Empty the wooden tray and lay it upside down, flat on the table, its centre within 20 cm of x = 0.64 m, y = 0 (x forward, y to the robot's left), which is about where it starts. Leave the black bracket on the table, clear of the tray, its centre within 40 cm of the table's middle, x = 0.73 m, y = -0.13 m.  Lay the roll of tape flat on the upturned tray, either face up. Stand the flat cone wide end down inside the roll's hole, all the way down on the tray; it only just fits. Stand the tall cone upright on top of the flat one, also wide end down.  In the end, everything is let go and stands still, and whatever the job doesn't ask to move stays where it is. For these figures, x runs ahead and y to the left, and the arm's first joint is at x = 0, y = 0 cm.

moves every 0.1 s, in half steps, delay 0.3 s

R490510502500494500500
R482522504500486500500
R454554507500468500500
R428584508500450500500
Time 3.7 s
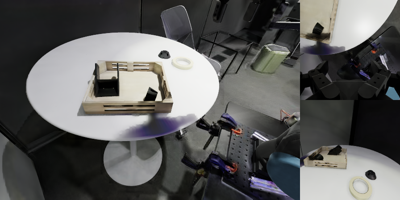C543 R556523343501600500595499531085

R398618511498428500494
R376644515498412500494
R360660516498402500491
R352672516498396500490
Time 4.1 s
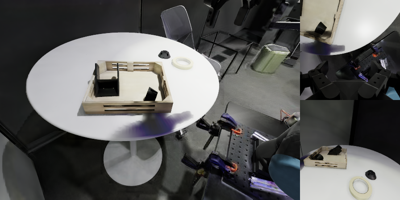C543 R551528344501600501591499541085

R350676514498394500491
R350676514498394500493
R364662513498404500493
R378646509498412500495
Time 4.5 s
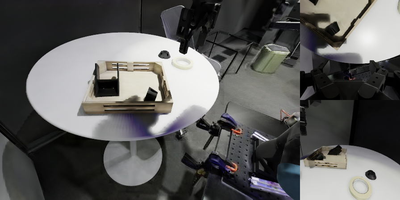C543 R537543346500600501573499569079

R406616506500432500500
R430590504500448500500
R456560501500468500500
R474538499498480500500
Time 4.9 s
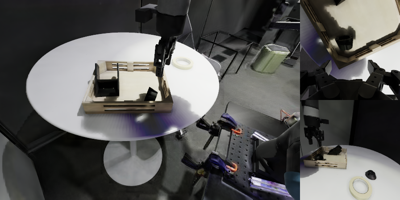C543 R520562349500600500538500593072

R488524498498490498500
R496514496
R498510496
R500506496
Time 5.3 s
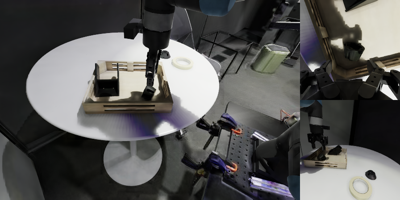C543 R511572350499600501518500598070

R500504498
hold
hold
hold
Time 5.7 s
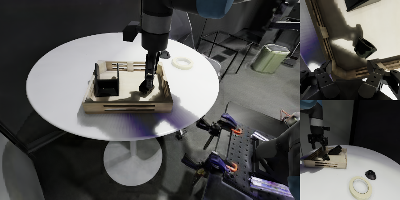C543 R511573349500600500517500599070

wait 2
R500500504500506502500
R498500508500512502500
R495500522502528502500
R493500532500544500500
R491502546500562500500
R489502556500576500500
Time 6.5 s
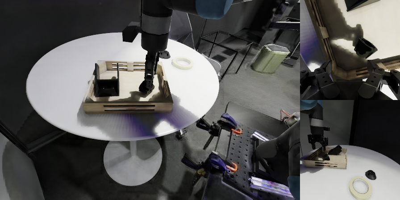C543 R511573349500600500518500598070

R489502556500576500505
R491502554500574500505
R493502544500558500506
R495502534500546500506
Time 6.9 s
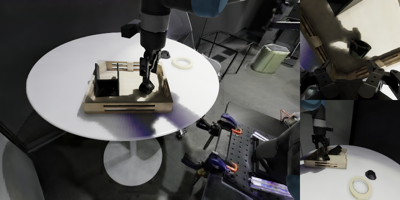C543 R510574354500600500539500592070

R497502522500530500500
R498502514500518500500
R500500508500510500500
R500500506
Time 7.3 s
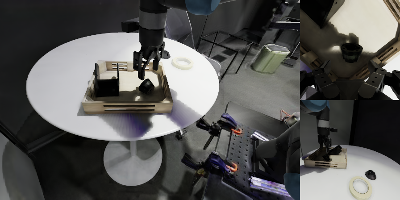C543 R509574359500600500562500579075

R500500504
hold
hold
hold
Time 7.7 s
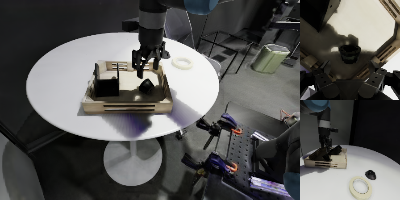C543 R508574360500600500566500575076

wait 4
R500514500
R500528500
R500560500
R500588498
R500596498
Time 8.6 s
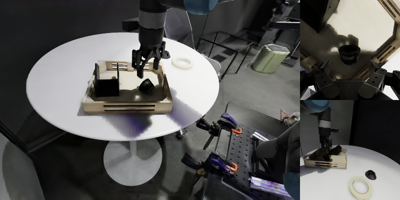C543 R508574361500600500567500575076

R502596496
R502576496
R502556496
R502536496
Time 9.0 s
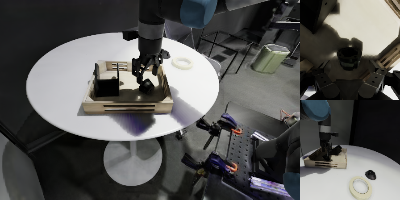C543 R508582361499600500567500575076

R502522496
R502514496
R502510496
R502506496500500500460
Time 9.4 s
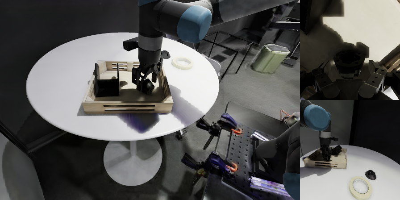C543 R508590361499600500567500575076

R500504498500500500460
R500502498500500500460
hold
R500498500500500500460
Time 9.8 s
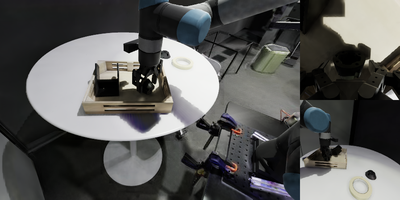C543 R508591361499600500567500575076

R500498500500500500460
R500498500500500500460
R496486506500498500460
R494474514500496500490
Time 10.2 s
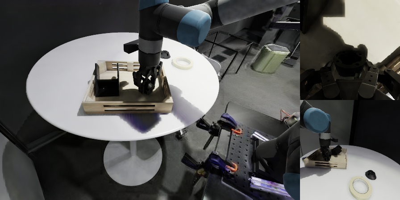C543 R508591361499600500567500575056

R481442540500488500490
R470414565500482500490
R455396601500470500490
R445388629500460500490
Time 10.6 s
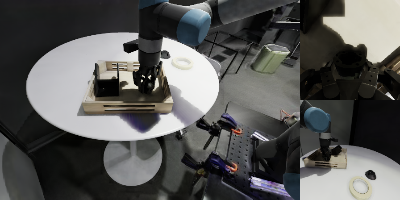C543 R508590361500600500566500575056

R434402656502448500490
R426418676502438502490
R417444694502430502490
R413464706500422502490
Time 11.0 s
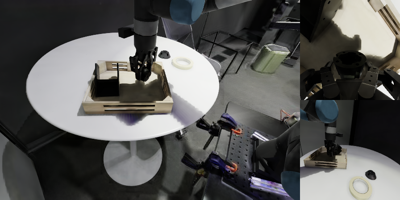C543 R503580371500600500557500582056

R415490704500424500490
R417510700500426500490
R423536682500436500490
R430556668500444500490
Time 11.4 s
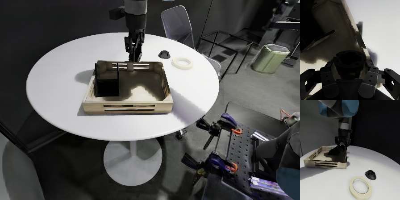C543 R495573390499600500536500593056

R442578643500458500490
R451594623500468500490
R464592591500478500490
R474584567500486502490
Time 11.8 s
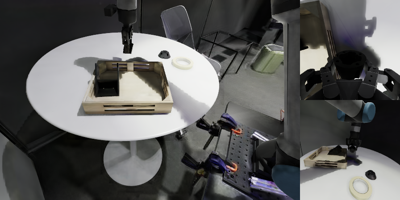C543 R484576415499600500505500600056

R485562544500492502490
R491542528
R496524516
R498512512
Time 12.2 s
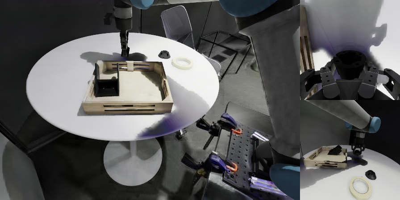C543 R479587426500600499494501600056

R500504508502500500524
R500502506502500500524
R502500506502500500524
R502500504500500500524
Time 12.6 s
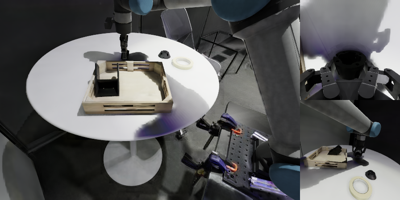C543 R478591428499600499492501600056

R502500504500500500524
R502500502500500500510
hold
hold
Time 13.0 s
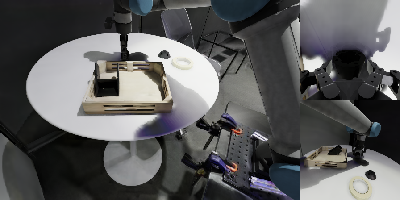C543 R478591429499600500492500600070

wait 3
R498484494500506500500
R498470490500510500500
R499442468500528500500
R497416448500544500500
R498412420500564500492
R497416396500582500492
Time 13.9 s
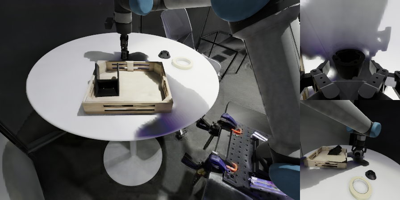C543 R478591429499600500494500600080

R497428378500594500486
R497438366502602500486
R500444358502606500485
R500448356502608500488
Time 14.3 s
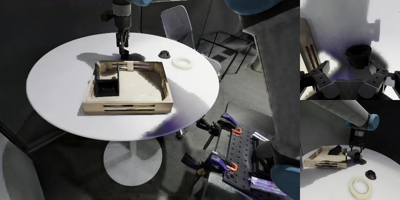C543 R478583423499600500513500599080

R500452354502610500486
R500452354500610500488
R500454356500608502487
R500454360500606502489
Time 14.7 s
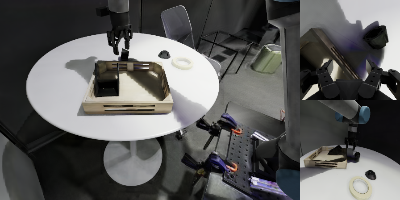C543 R478576405500600500558500581064

R499460374500596502489
R499464388500584500491
R498472412500564500494
R500476432500548500500
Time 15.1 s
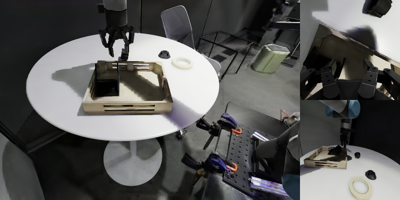C543 R478571388500600500588500548053

R499484454500530500500
R501488470500518500500
R500492482500510500500
R500494488
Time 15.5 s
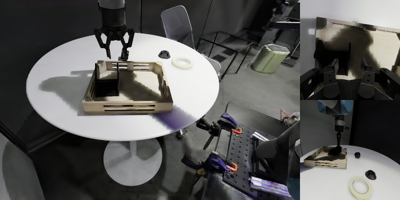C543 R478568378500600500598500522046

R500494492
R500494492
R500494494
R500496496
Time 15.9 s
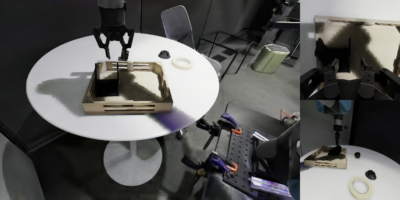C543 R478567375500600500599500514045

hold
hold
hold
hold
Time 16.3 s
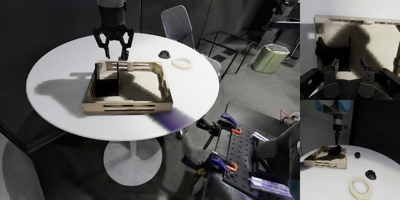C543 R478566375500600500599500514045

R500512502
R500522502
R500550502
R500576502
R500596502
R502608502
R502598502
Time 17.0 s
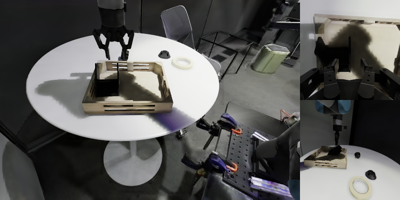C543 R478568374500600501599500514045

R502586502
R500564502
R500548502
R500532502
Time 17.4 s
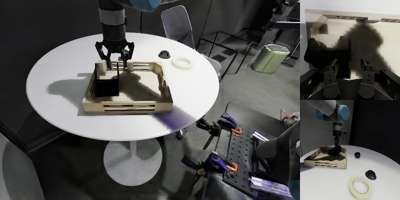C543 R478579374500600501599500514045

R500522502
R500516502500498500460
R500512502500498500460
R500510502500500500460
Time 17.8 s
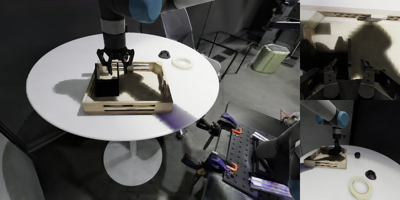C543 R478584374500600501599500514045

R500506502
R500504502500500500464
R500500502500500500477
R502498500500500500491
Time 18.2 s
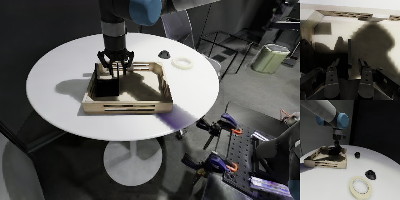C543 R478586374500600501599500514030

R502498500500500500494
R502498500500500500494
R506488502500500500494
R510476502
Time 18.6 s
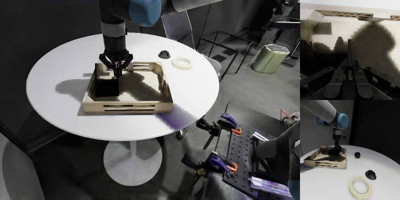C543 R478586374500600501599500514006

R514440506500502500494
R514404512500504500494
R501380534502512500494
R491368556502518500494
R474388595502526502494
R461410627502534502494
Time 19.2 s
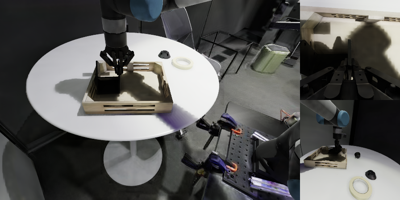C543 R479582375500600500599500514006

R448440659502542502494
R439462681500548500494
R435478692500550500494
R435490696500552500494
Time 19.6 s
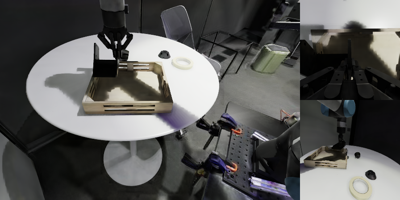C543 R477569385500600501600500504006

R439508685500548500494
R446522669502544500494
R454546641502536500494
R463564615502530500494
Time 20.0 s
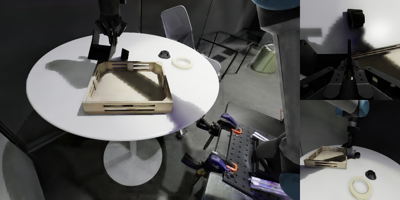C543 R469566407501600500599499484006

R474584581500522502494
R483596556500516502494
R491588534500510502494
R494578518500506500494
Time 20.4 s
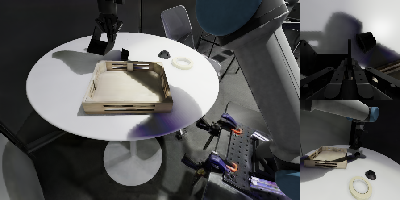C543 R463572425501600501595499469006

R498556508
R498538504
R500522502
R500512500
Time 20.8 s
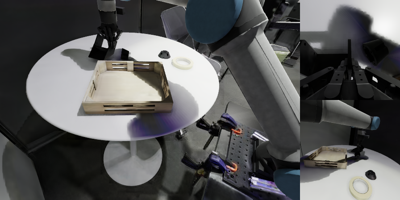C543 R461582430500600501593500464006

R500506500500500500530
R500502500500500500530
R500500500500500500530
R500498500500500500530
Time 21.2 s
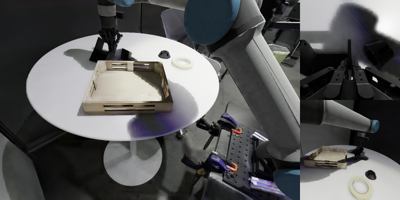C543 R461586430501600501593500464006

R500498500502500500523
R500498500502500500509
hold
hold
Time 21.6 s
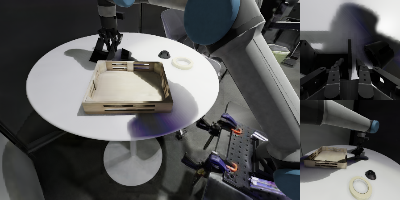C543 R461587430501600501593500464031

R500494498
R498492498
R498492498
R498494498
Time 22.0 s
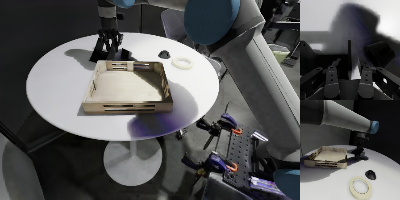C543 R461587431501600501593499463036

R498496500
hold
hold
hold
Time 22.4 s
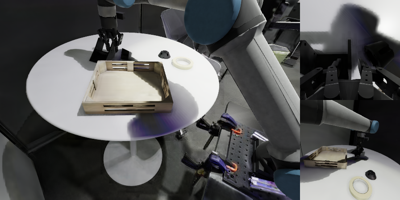C543 R461587431501600501593500463036

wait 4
R500504500
R500504500
R502490500
R502476500
R500448484498496500500
R499424470498492500500
R494418428500484500500
R489420392500478502500
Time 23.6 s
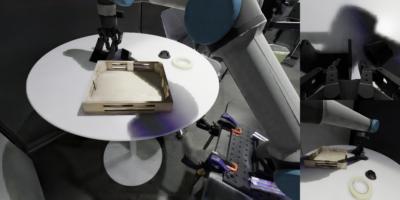C543 R461585431501600501593500464036

R486440346500470502500
R485460314500464502500
R483476290500460500506
R482486277500458500506
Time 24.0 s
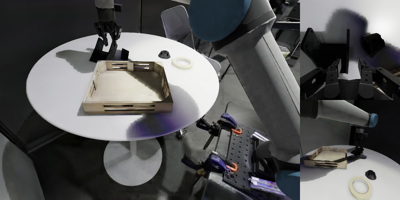C543 R460577424501600501595500469036

R482492273500456500508
R484496274500458500508
R485496296500460500506
R489496316500466500500
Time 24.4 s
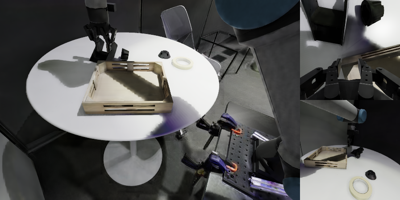C543 R458573400500600501599500484037

R492496358500472500500
R495496392500480502500
R498496430500486502500
R499496458500492502500
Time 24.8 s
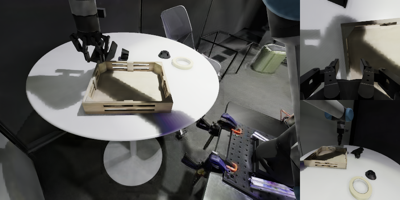C543 R456573375501600500600499500044

R501496478
R500496488
R500496494
R500496496
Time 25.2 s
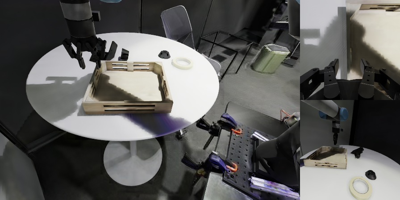C543 R455573365500600500600500507045

R500498498
R502498498
hold
hold
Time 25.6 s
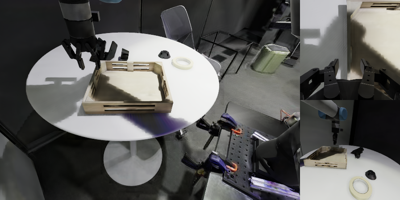C543 R455573364500600500600500508045

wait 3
R498516502
R498530502
R498564502
R498598502
R500608500
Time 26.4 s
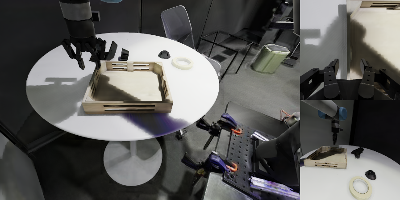C543 R455573364500600500600500508045

R500610500
R500588500
R500568500
R500546500
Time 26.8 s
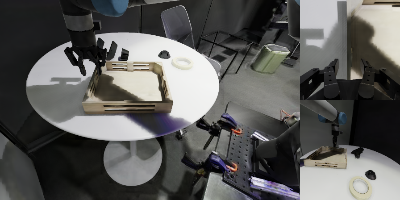C543 R455581364499600501600501508045

R500530500
R500522500500500498460
R500516500500500498460
R500512500500500498460
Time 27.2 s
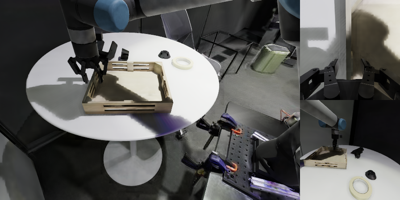C543 R455589364499600501600501508045

R502508500
R502504500500500498464
R502500500500500500478
R500498500500500500488
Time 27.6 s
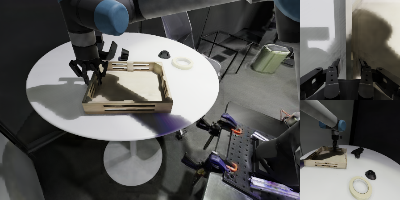C543 R455591364500600501600500508029

R500498500500500500487
R500494500500500502487
R500488500
R500460500500500512490
R498430500499500522490
R496390500497500536490
R496358502497500550490
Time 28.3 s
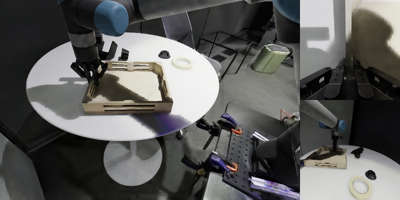C543 R455592364500600501600500508013

R490326502496500564490
R488302502496500574490
R480284501494500584490
R474274499494500592490
